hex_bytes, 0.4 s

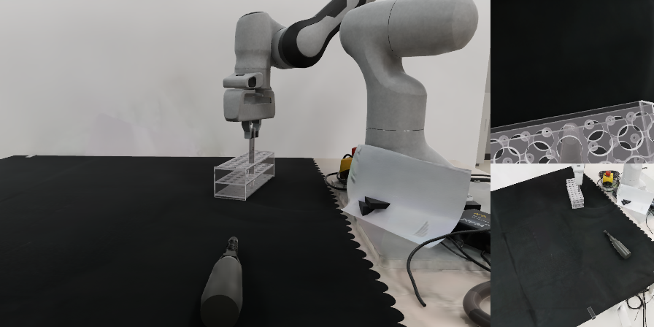R 16 126 959, -1 100 -3, -50 -3 -86, 15. Camera 272, 0 21 98, 100 0 0

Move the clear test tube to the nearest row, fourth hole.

80380484680680380DE46
